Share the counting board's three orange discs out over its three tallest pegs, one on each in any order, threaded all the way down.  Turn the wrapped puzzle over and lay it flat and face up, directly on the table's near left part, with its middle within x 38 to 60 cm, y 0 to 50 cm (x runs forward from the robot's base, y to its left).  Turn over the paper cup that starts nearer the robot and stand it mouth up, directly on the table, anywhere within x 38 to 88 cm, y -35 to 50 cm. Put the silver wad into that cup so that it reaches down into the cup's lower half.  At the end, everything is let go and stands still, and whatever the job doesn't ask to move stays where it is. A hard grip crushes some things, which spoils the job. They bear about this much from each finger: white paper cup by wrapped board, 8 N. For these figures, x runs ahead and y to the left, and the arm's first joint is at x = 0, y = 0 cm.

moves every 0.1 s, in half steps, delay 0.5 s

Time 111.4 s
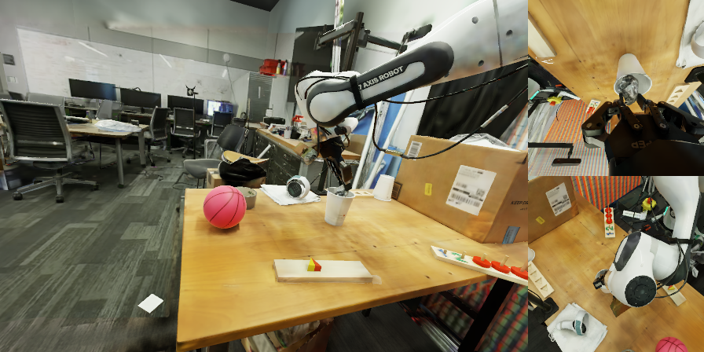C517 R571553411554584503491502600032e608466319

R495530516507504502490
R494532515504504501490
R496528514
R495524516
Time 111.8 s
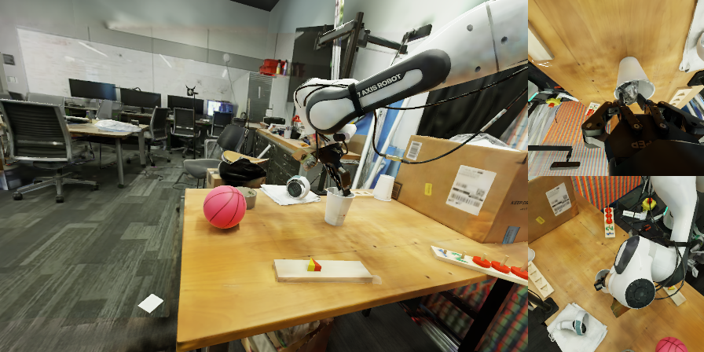C517 R571556411554584503491502600032e608467320

R495520516504502501490
R495516516506502500490
R495514516504502501490
R494514515504504501514
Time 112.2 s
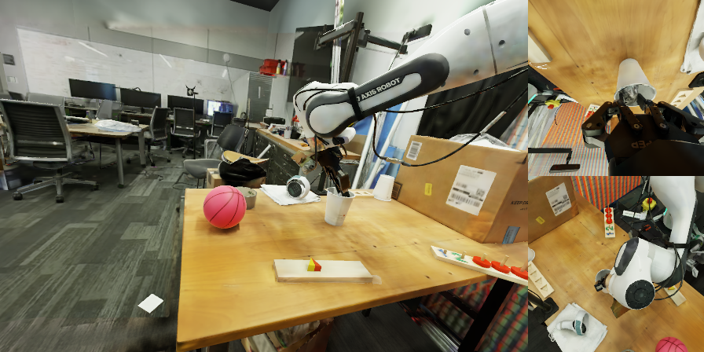C517 R571559411554584503491502600032e608467320

R496512512504504501507
R495508510504502501507
R494504508
R493498504
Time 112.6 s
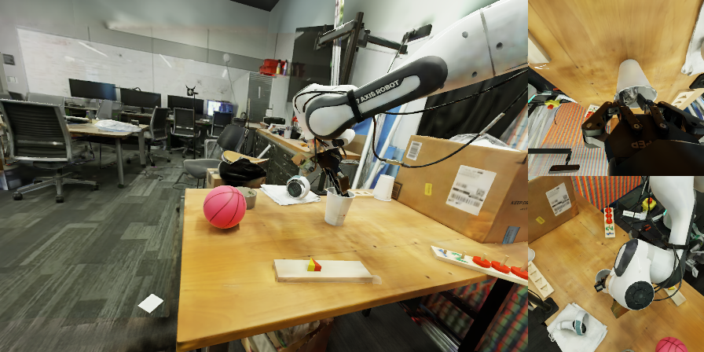C517 R571559411554584503491502600032e608468321

R494496502
R496496501
hold
hold
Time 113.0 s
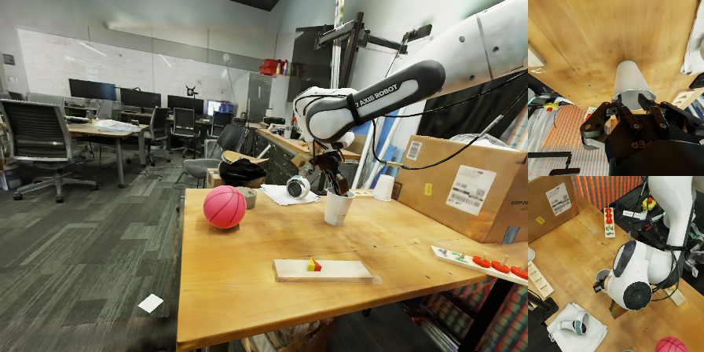C517 R571561413553585504492500600039e607468321

hold
hold
hold
hold
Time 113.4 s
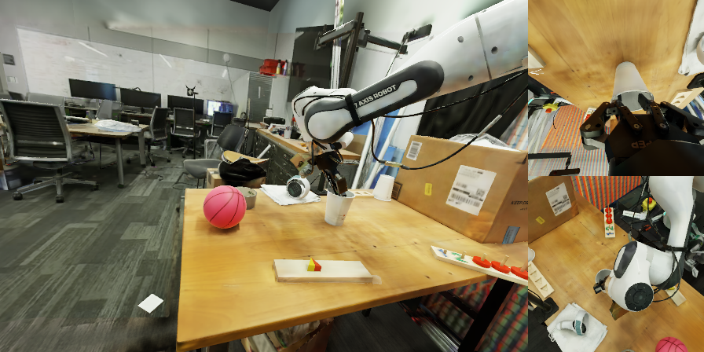C517 R570561413553584505492499600039e607468321

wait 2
R499468498
R499436498
R501412496497500503540
R501398491496498508540
R499406485493498523540
R500420481492498539532
R504432482491498549524
R508440485491498556516
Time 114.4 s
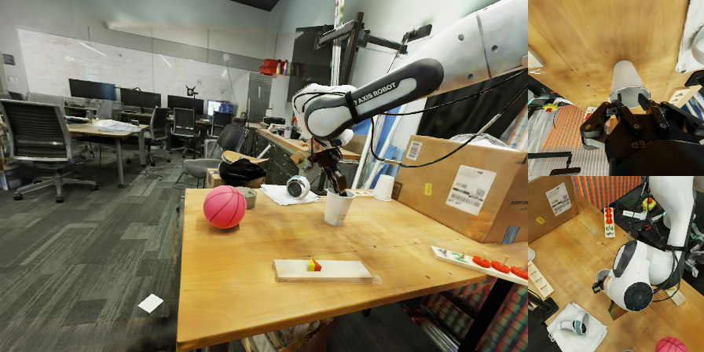C517 R570556415553584506493498600041e607467320

R508448480494496557507
R507450477494496557500
R506466473496496539500
R505482471499496522500
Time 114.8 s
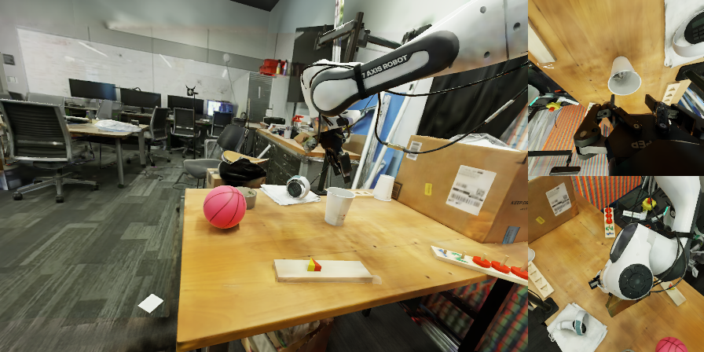C517 R568544415541591504494498600074e611463317

R501496470499496511500
R494504470500496506500
R496506476499496504500
R501502478
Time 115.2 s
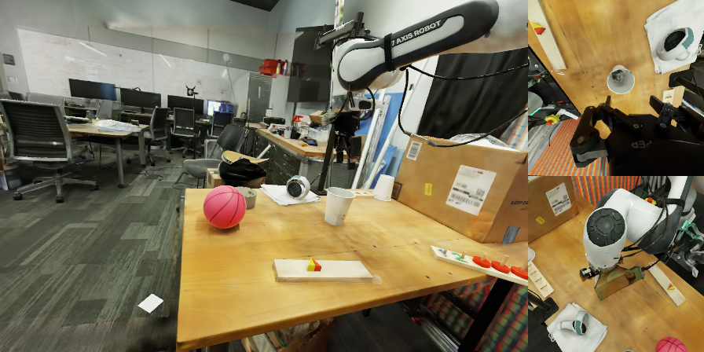C517 R569536417515599501494500600081e618458313

R506500481
R508500485
R507502489
R503504495
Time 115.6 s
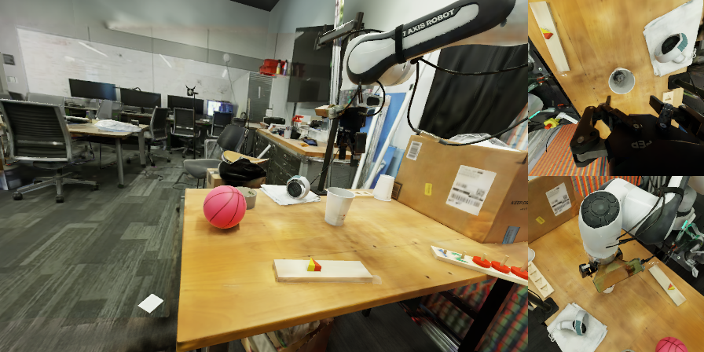C517 R568535415512599501493500600081e621455311

R499504498
R496502501
R497500503
R497500505
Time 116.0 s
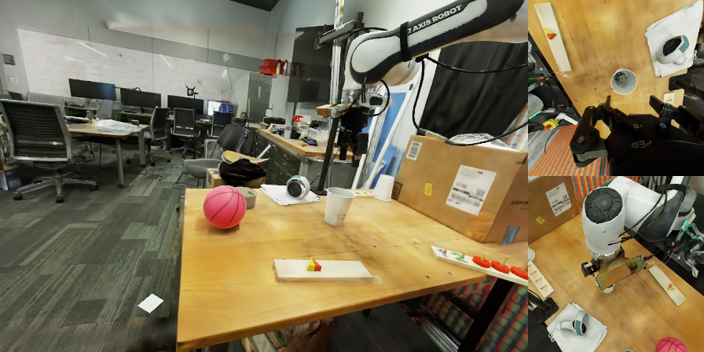C517 R569535413511599501492500600081e621454309

R497500505
R497500505
R497500505
R497500505
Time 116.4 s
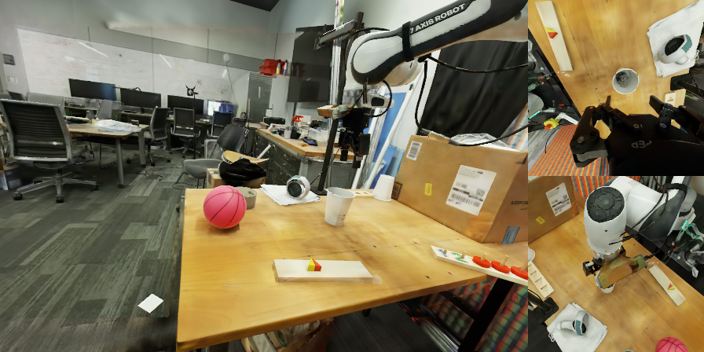C517 R569535412511599501492500600081e622453308

R497500505
R497500505
R497500505
R497500505
R499502503
R499502503
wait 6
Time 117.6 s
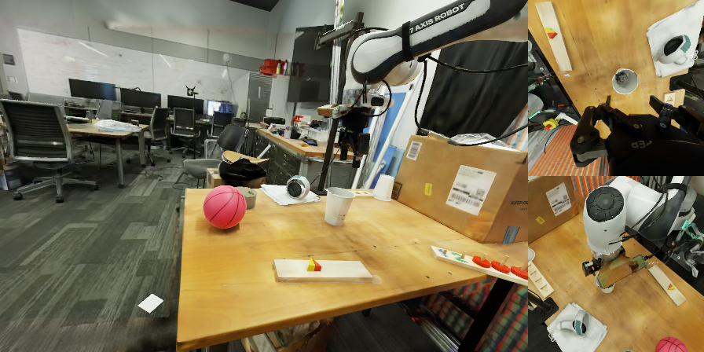C517 R569535413511599501492500600081e622454308

hold
hold
hold
hold
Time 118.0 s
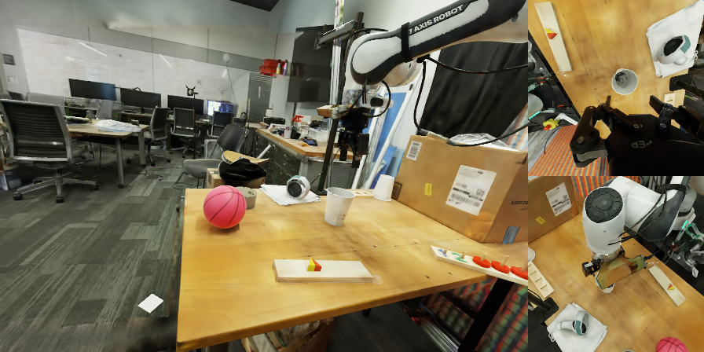C517 R569535413511599501492500600081e622454309

hold
hold
hold
hold
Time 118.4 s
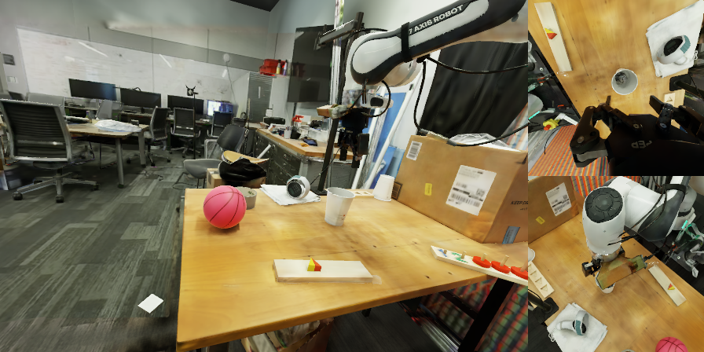C517 R569535413511599501492500600081e622454309

hold
hold
hold
hold
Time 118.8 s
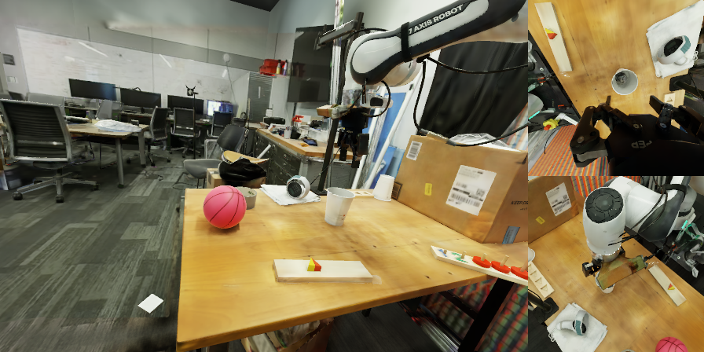C517 R569535413511599501492500600081e622454309

done
